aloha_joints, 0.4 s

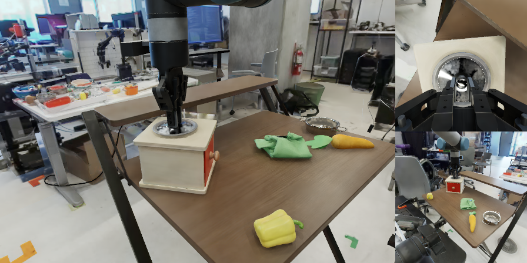R joints -171 -37 62 -115 -90 -21, 764 253 144, 0 0 -100, 49 -87 0, 16. Camera 354 556 322, 69 -61 -39, -68 -73 -4
[-2.990, -0.650, 1.090, -2.014, -1.569, -0.361, 0.19]

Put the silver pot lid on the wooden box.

[-2.989, -0.648, 1.090, -2.013, -1.567, -0.361, 0.01]
